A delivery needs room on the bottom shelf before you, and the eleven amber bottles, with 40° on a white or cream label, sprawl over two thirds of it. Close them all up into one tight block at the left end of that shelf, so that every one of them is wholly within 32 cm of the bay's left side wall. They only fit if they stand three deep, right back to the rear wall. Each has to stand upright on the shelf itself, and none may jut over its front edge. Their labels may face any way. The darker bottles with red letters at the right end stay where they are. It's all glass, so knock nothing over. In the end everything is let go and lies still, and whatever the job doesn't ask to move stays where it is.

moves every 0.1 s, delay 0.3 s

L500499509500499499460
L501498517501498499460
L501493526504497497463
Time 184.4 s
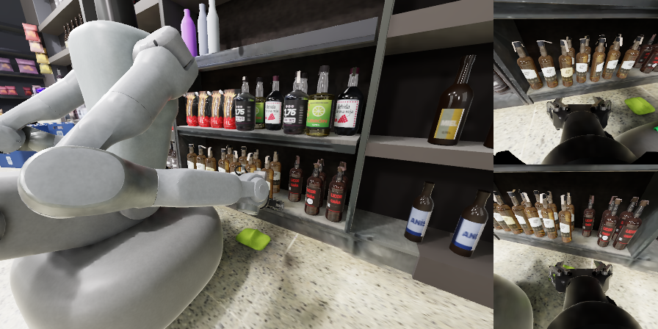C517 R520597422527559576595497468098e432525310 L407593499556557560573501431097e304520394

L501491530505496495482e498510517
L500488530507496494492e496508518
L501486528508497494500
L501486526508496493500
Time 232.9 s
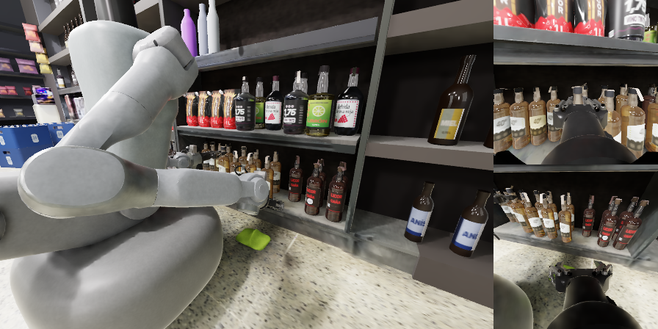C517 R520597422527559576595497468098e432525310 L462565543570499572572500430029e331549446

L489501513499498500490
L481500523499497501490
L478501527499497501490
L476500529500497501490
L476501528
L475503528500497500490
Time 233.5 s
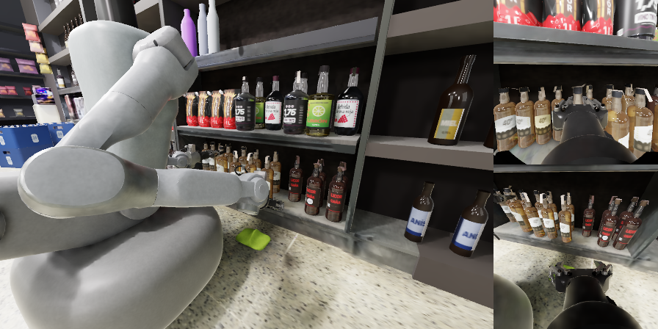C517 R520597422527559576595497468098e432525310 L456565551568500574574500432029e329548448

L475503529500496500490e496497504
L476502528
L475502529500497500490
L474502530500496501490
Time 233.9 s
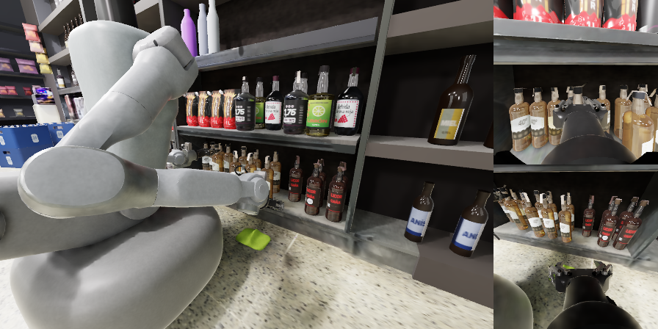C517 R520597422527559576595497468098e432525310 L447565562565500576576500435029e326546451

L475502529500497500490
L475502529500497500490
L473502530500497501490
L474502530500497500490
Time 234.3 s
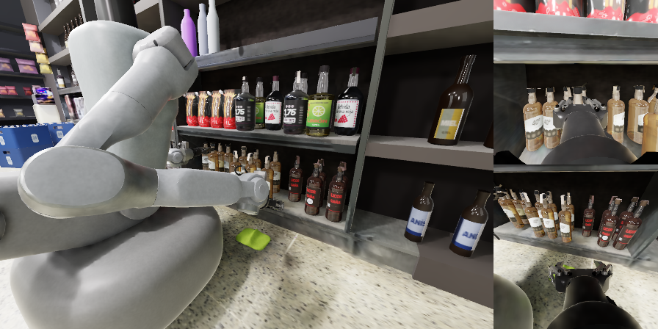C517 R520597422527559576595497468098e432525310 L438565572563500578578500437029e325545454

L473501531500497500490
L474502531499497500490
L473502531500496500490e502499507
L475501529500496500490e503499507
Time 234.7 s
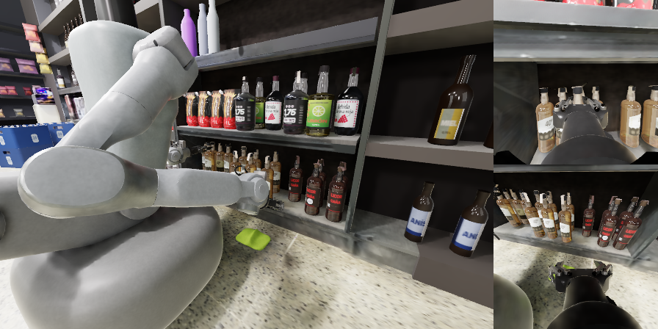C517 R520597422527559576595497468098e432525310 L429565583561500579579500439029e324543458

L477502525500497500490
L482502520
L484502517500498500490
L486502515
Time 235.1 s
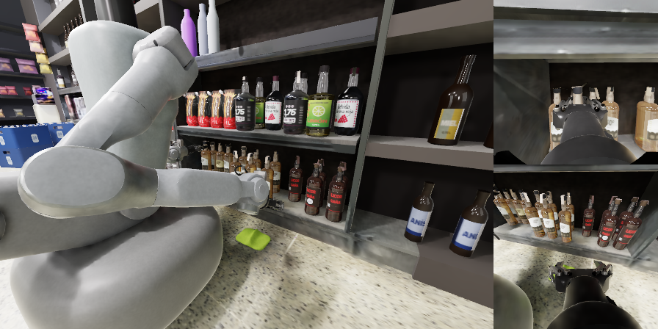C517 R520597422527559576595497468098e432525310 L420565594558500581581500442029e324542461

L488502513499498500490
L490501510
L493504506
L494507504
